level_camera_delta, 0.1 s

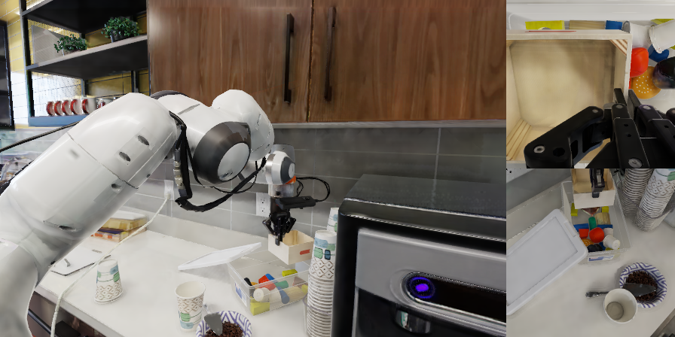R 99 352 860, 0 100 -1, -88 0 -47, 5. Camera 548, 0 11 99, 100 -2 0

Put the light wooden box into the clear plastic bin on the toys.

R501548500500500499495
